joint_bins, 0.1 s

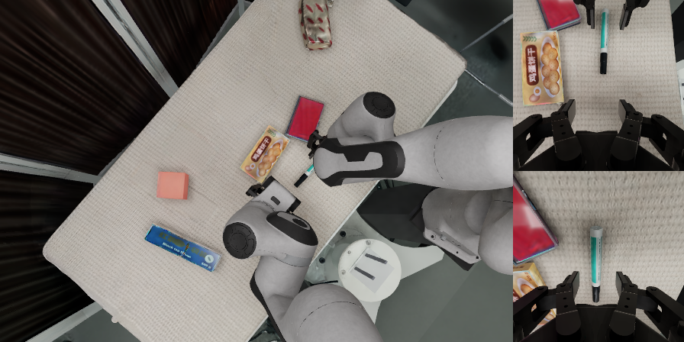R joints 19 6 2 -157 62 160 7, 355 -112 54, 0 32 -95, -100 1 0, 47. L joints -28 0 3 -154 -50 154 65, 373 50 105, -1 -36 -93, -100 -2 2, 55. Camera 385 109 1190, 7 -7 -99, -74 -68 0

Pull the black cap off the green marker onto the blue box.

127 128 127 128 128 128 127 142 128 129 128 129 130 127 126 165
